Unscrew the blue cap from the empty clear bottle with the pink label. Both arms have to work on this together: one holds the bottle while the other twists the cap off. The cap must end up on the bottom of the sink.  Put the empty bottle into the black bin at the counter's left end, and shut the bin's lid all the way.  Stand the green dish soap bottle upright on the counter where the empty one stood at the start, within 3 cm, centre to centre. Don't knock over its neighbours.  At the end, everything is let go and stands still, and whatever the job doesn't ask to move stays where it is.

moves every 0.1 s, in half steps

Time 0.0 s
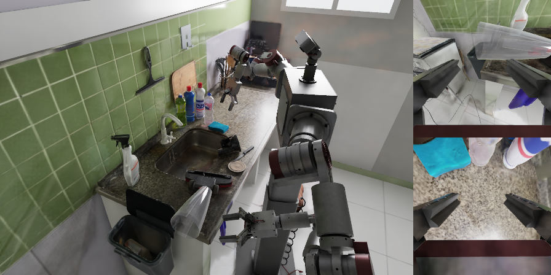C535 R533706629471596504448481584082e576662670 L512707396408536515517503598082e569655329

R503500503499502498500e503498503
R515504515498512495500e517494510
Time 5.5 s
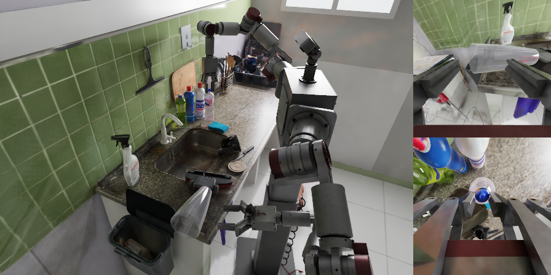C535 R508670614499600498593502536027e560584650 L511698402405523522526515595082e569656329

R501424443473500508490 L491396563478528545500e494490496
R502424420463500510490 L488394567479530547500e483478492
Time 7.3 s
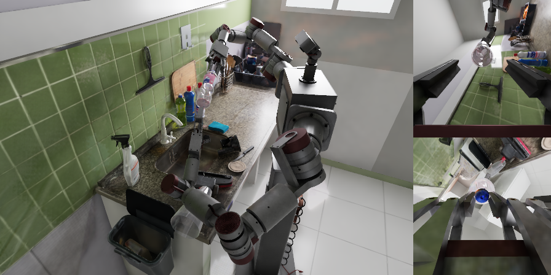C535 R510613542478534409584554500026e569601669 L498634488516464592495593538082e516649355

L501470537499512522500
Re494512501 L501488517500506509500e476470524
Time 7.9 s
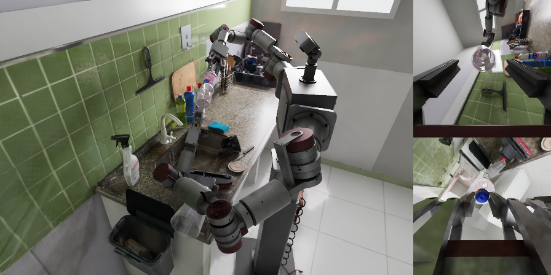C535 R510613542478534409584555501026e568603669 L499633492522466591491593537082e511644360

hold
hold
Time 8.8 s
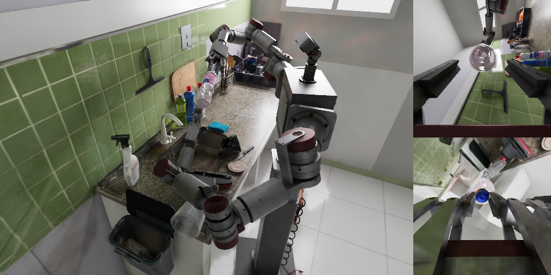C535 R510613542478534409584555500026e568603669 L498631496522466592491593537082e509642363

L504478538
L509482540
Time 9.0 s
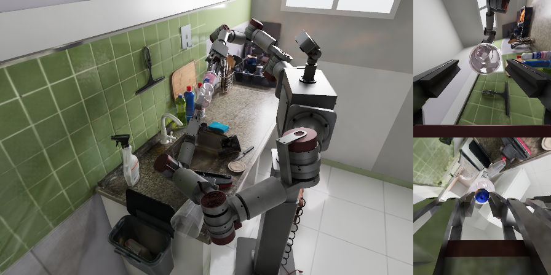C535 R510613542478534409584555500026e568603669 L498629499522466591491592537082e508641365

L512484541
L509488529
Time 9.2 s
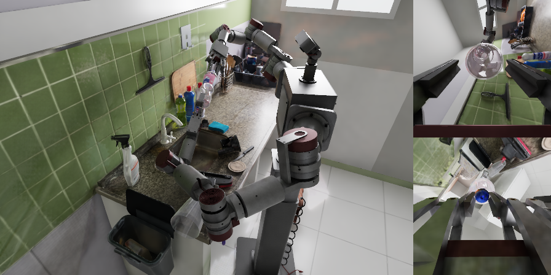C535 R510613542478534409584555500026e568603669 L499628503522466592491593537082e507641368

L507492521
L502496510500498500460e494484507
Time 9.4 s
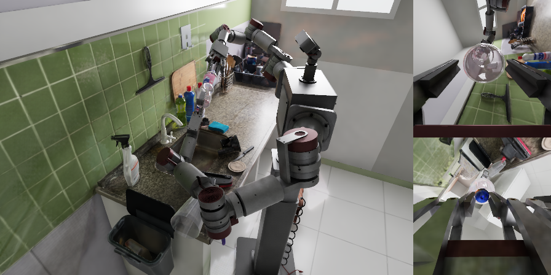C535 R510613542478534409584555500026e568603669 L500627506522466591491593537077e506640369

L501498502500498500460e496484502
L499498498500500500460
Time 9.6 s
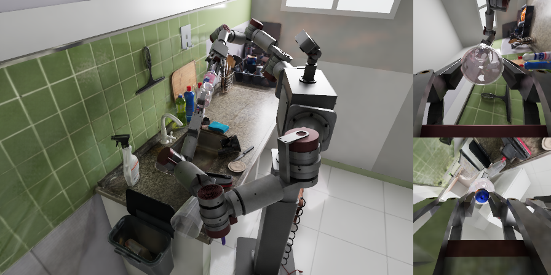C535 R510613542478534409584555500026e568603669 L500627506521466592491593536058e505639370

L499500498500500500460
L502500499500500500460
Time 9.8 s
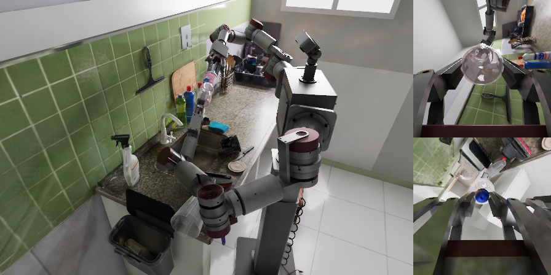C535 R510613542478534409584555500026e568603669 L501627506521466592491593536058e505639369

L500500500500500500460
hold
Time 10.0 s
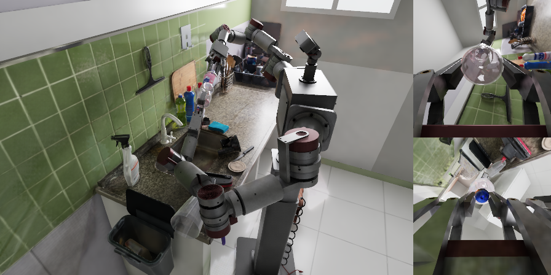C535 R510613542478534409584555500026e568603669 L501627506521466592491593536058e505639369

hold
R500500500505492522490
R500500500511484543490
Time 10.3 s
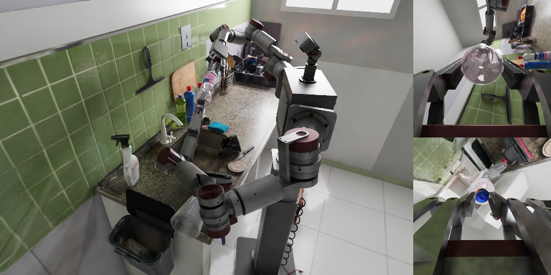C535 R510613542478534409577564506026e568603669 L501627506521466592490593537058e505639369

R500500500516474571490
R500500500521466591490
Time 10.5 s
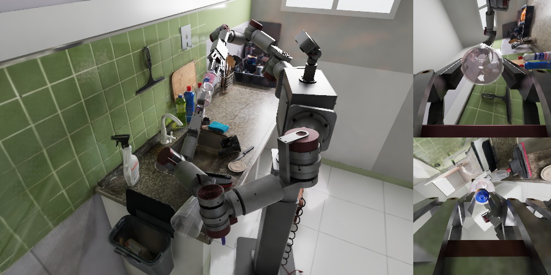C535 R510613542478534409551584519026e567605669 L501627506521466592491593537058e505639369

R499500503523464595490
R499502503523464595490
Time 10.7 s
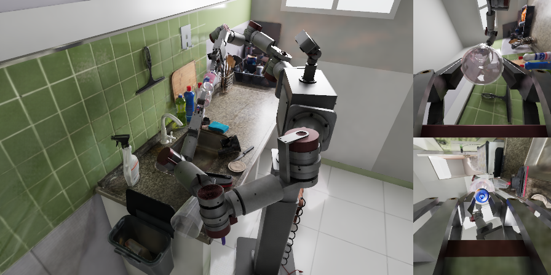C535 R510613542478534408513594532026e566606669 L501627506521466591491592537058e505639369

R499500503523464595490
R499500503523464595490
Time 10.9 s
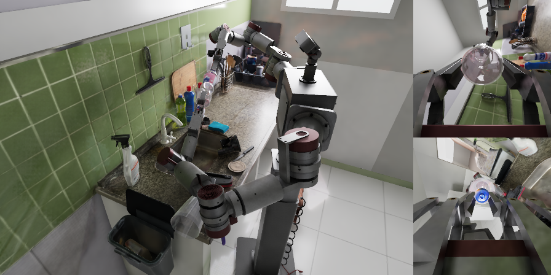C535 R510613542479534408473588539026e565608669 L501627506521465591491592537058e505639369

R501502502523464595490
R501502502523464597490
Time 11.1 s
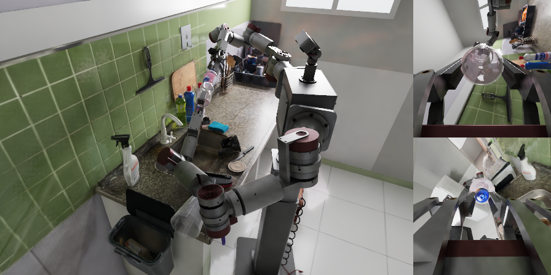C535 R510613543478534409437566540026e565610669 L500627506521465591491592537058e505639369

R499500503523464595490
R499500503523464595490
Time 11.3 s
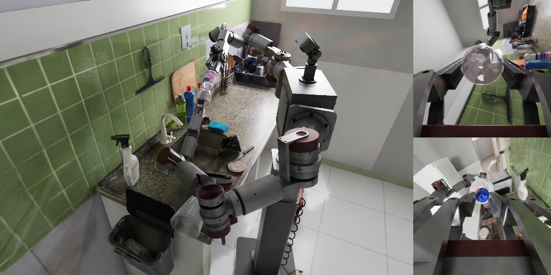C535 R510612543478534409412534533026e564611669 L500626506521465591491592537058e505639369

R499502503523464595490
R501502502523464595490
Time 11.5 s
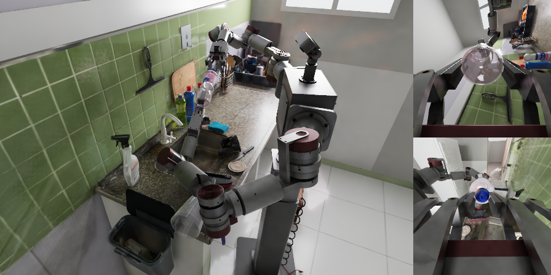C535 R510612543478534409402495521026e563612668 L500626506521465591491592537058e505639369

R501502502517472573490
R501500502511480550490
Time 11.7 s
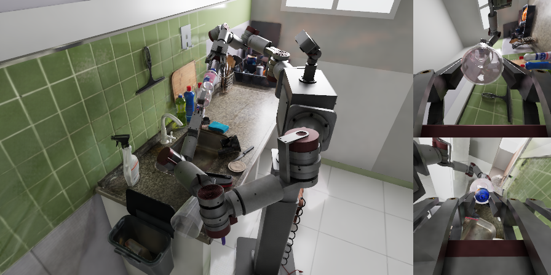C535 R510612543478534409404474513026e562613668 L500626506521465591491592537058e505639369

R502500504505490526490
R501500506
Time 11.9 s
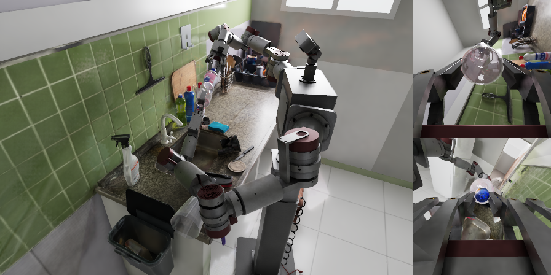C535 R510612544479534408408463508026e563614669 L500627506521465591491592537058e505639369

R500498504
hold
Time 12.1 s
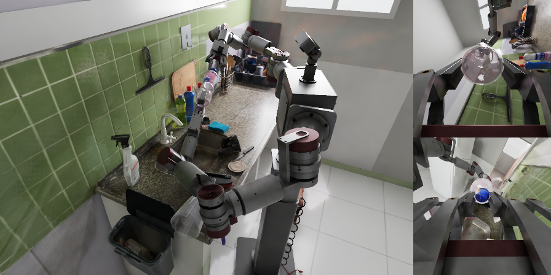C535 R510612544479534408408463508026e563614669 L500627506521465591491592537058e505639369

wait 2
R502500505502500499490 L498502490
R502500510 L496506482
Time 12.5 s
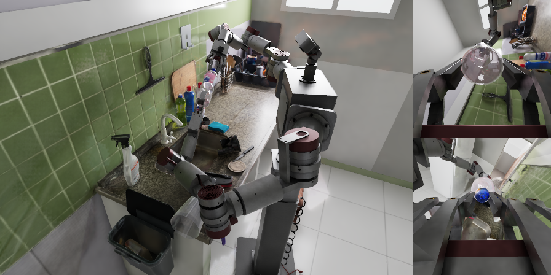C535 R511613544479535409407463507026e563614669 L500626505521465591491592537058e506638369

R501518517508500499490 L484512459500488500490
R499536522515500495490 L473518440500478500490
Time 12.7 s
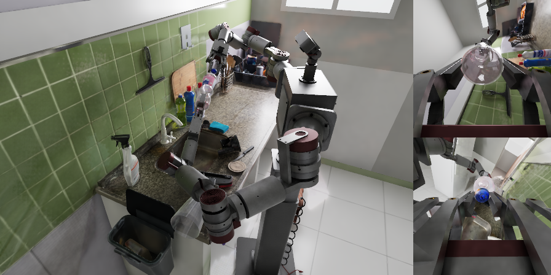C535 R511614547479538410407464506026e563613669 L499628500517466592488592536058e509639363

R497560523526502495490 L458526416498462496490
R495580524534502493490 L449530400498448496490
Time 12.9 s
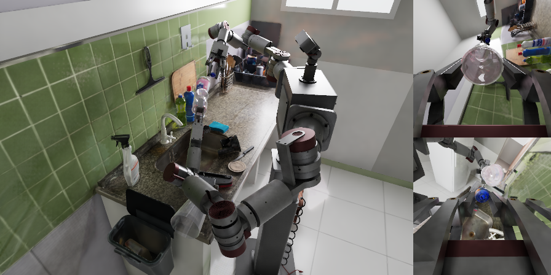C535 R510622550479548415406466503026e562612668 L494630491502465594482592535058e515640353

R494588520536500493490 L443536392497442493490
R492594517538500492490 L440538389496438491490
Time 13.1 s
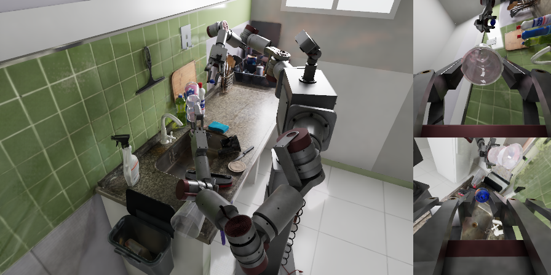C535 R509632552481560422405469499026e559610665 L488632480481465592474592530058e525641343

R494598516541500493490 L441538388498438490490
R494598516541500493490 L440542389497438488490
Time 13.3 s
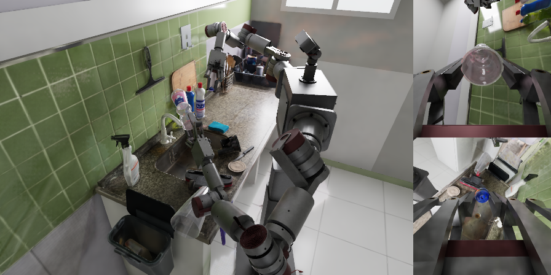C535 R508643554482572432404472495026e555608661 L482635468460466585468592522058e533641336

R494596516539500494490 L440544391499440487490
R494598516541500493490 L440546389502440484490
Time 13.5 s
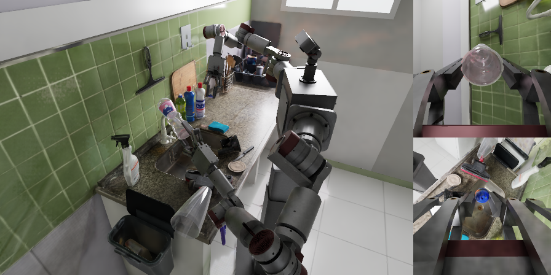C535 R507653556484581444403476492026e551607656 L476638457440467573466593514058e537642334

R494598516540500491490 L436546399503444477490
R496598515540500491490 L433550409506450469490
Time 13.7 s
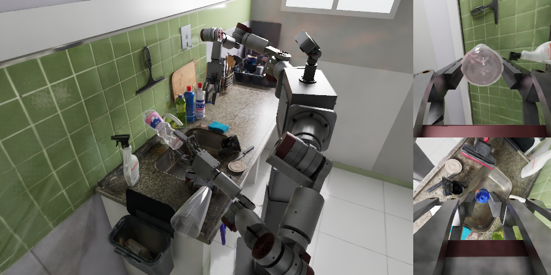C535 R507664558487589457402481490026e546606649 L468642446424472559472596509058e539645334

R494600516540500491490 L429554420509458461490
R494598516540500491490 L424558429513462455490
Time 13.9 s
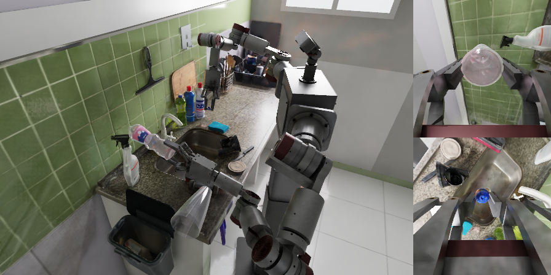C535 R505674560490595470402486488025e542606642 L460648437412483545485599509058e539649335

R496598515538500492490 L423556431516462451490e495556524
R497598512536500493490 L422556434517464451490e485560535
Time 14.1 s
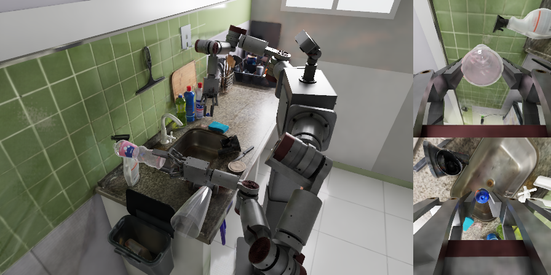C535 R505685562492598484401490487025e538607634 L452654429405497531501599512058e537654338

R495600509530500493490 L423558436519464450490
R495598504522498495490 L423554436517464451490
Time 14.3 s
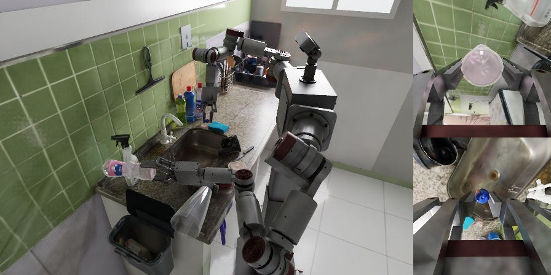C535 R504692563494600492401493487025e535609628 L445660423403510520514598517058e535658341

R496602500512498497490 L434540444514472452490
R494600496 L444534448508478455490
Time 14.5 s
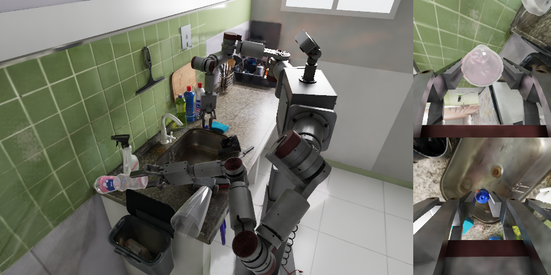C535 R503703563495600497401495486025e533613624 L438665417404528510529593524058e529659346

R495598498 L472526458496496456490e471466504
R495600498 L493512466488512459490
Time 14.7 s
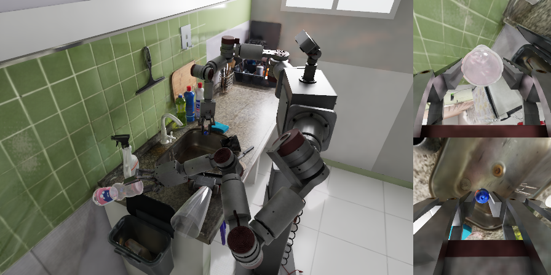C535 R502716563495600497401495486025e532619623 L435670411412547508548585521058e525654347

R495600498 L515504469485526461490
R495600498 L529498472480536461490
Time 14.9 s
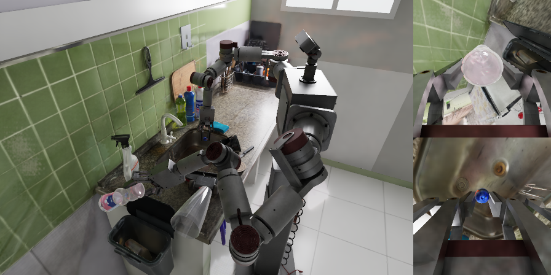C535 R500726563495600497401495486025e532625622 L437672408422561514562578507058e525648343

R495598498 L536500473480538461490
R495598498 L534494474479538463490
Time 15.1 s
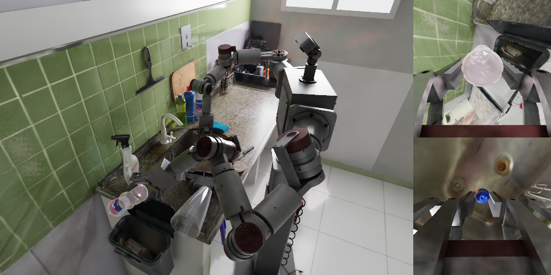C535 R499736563495600497401495486025e531631620 L441673405435573518573568489058e525642342

R498590496 L535496476479536463490
R499586498 L537494479478538461490
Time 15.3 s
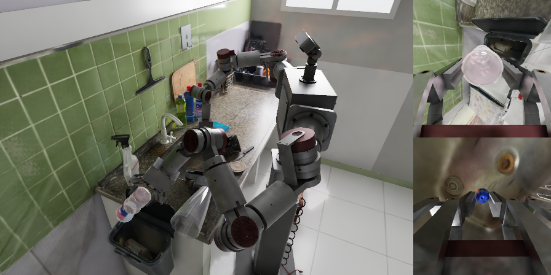C535 R498745562495600497401495487025e531636618 L445673401449584519579555473059e521638345

R501568497 L532504484479536463490
R504554498 L528512490482534464490
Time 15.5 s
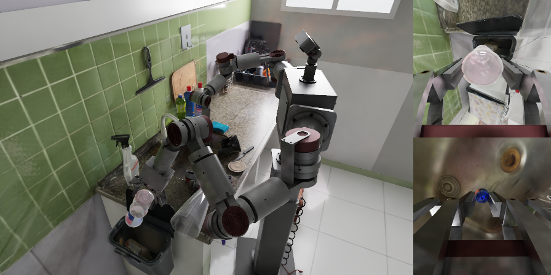C535 R498752562495600497401495487025e532640617 L449674399464591518581541458059e516635350

R504536498 L520542496484524470490
R502520499 L512566501487516475490
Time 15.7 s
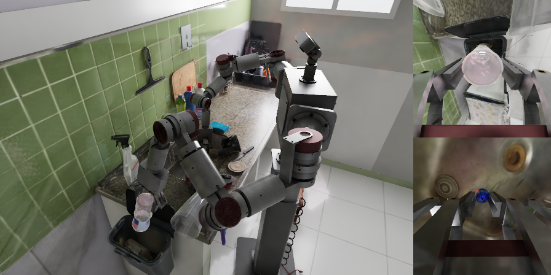C535 R499755562496600497401495487025e532642616 L450679398474595515581530450059e512634354

R502510499 L506586504491510480490
L501592506493502485490
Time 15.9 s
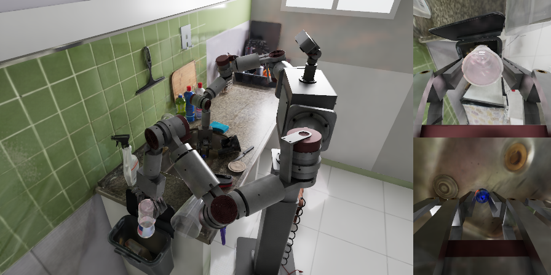C535 R499755562496600497401495487025e532642616 L451686399480597514581524447059e511635357

L500570504496500491490
L502546504498502495490
